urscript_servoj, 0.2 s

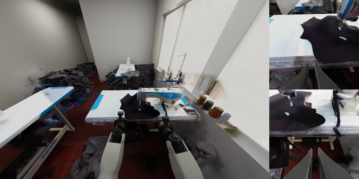R joints 15 -2 8 125 -6 -53 -12, 508 -164 73, 83 1 -55, 1 -100 0, 14. L joints -9 1 -7 -115 4 41 -10, 579 166 71, 91 0 -42, 0 -100 0, 14. Torso joints -345. Base. Camera 148 59 666, 84 -1 -55, -1 -100 0
servoj([0.2668, -0.0368, 0.1424, 2.1829, -0.1130, -0.9180, -0.2041]) # right
rq_move(215) # right
servoj([-0.1523, 0.0243, -0.1292, -2.0124, 0.0765, 0.7190, -0.1681]) # left
rq_move(215) # left
set_torso([-0.345])
set_base([0.000, 0.000, 0.0000])

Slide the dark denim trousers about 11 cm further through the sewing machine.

servoj([0.2073, -0.0169, 0.1644, 2.1243, -0.1016, -0.9034, -0.2162]) # right
rq_move(255) # right
servoj([-0.0928, 0.0059, -0.1337, -1.9540, 0.0731, 0.7285, -0.1890]) # left
rq_move(255) # left
